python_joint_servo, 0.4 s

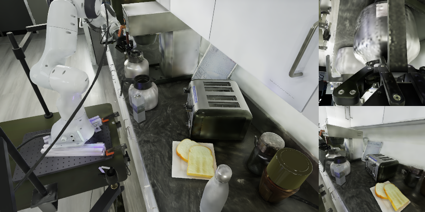R joints 53 30 14 -94 -39 85 142, 368 420 149, 31 -67 -67, 91 41 0, 24. Camera 178 -796 737, 23 72 -65, 95 -31 0
arm.servo_j([0.921, 0.515, 0.253, -1.634, -0.686, 1.489, 2.482])
arm.gripper.move(0.024)

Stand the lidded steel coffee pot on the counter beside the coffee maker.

arm.servo_j([0.917, 0.472, 0.259, -1.617, -0.680, 1.437, 2.442])
arm.gripper.move(0.000)
